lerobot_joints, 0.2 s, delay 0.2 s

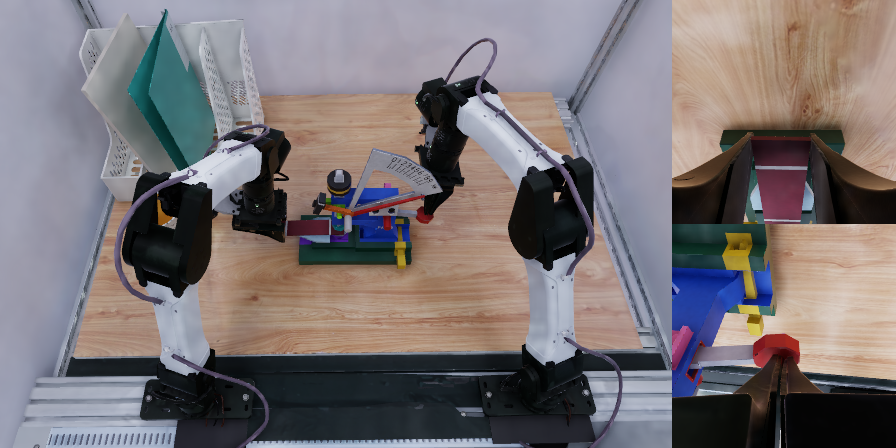R joints 21 122 113 -81 -9 23, 338 -132 125, -6 13 -99, -4 -99 -13, 0. L joints -19 109 80 -62 -6 -108, 333 174 53, 0 10 -99, 100 -2 0, 35. Camera -200 51 920, 53 0 -85, -1 -100 -1
{"right_j1.pos": 21.0, "right_j2.pos": 121.8, "right_j3.pos": 113.1, "right_j4.pos": -81.4, "right_j5.pos": -8.6, "right_j6.pos": 23.0, "right_grip.pos": 0, "left_j1.pos": -18.8, "left_j2.pos": 109.2, "left_j3.pos": 80.4, "left_j4.pos": -62.1, "left_j5.pos": -5.8, "left_j6.pos": -107.9, "left_grip.pos": 42}

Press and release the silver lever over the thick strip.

{"right_j1.pos": 21.1, "right_j2.pos": 122.8, "right_j3.pos": 111.7, "right_j4.pos": -79.8, "right_j5.pos": -8.0, "right_j6.pos": 22.6, "right_grip.pos": 0, "left_j1.pos": -20.1, "left_j2.pos": 110.1, "left_j3.pos": 81.7, "left_j4.pos": -63.5, "left_j5.pos": -6.8, "left_j6.pos": -109.2, "left_grip.pos": 0}
